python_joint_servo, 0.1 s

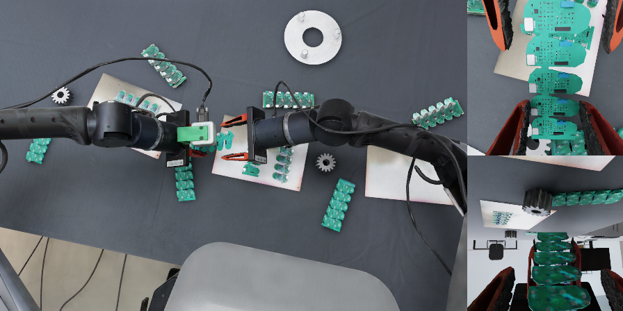R joints 18 159 -78 7 -36 144, 362 93 113, -19 81 -56, -98 -21 4, 60. L joints -18 126 -51 23 49 3, 350 145 88, 11 -55 -83, -98 -20 0, 36. Camera 213 51 919, 15 3 -99, 17 -98 0
right.servo_j([0.306, 2.770, -1.370, 0.118, -0.636, 2.506])
right.gripper.move(0.060)
left.servo_j([-0.311, 2.197, -0.899, 0.398, 0.857, 0.046])
left.gripper.move(0.036)

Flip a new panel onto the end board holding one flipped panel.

right.servo_j([0.337, 2.716, -1.333, 0.169, -0.644, 2.477])
left.servo_j([-0.310, 2.183, -0.909, 0.374, 0.863, 0.099])
left.gripper.move(0.025)
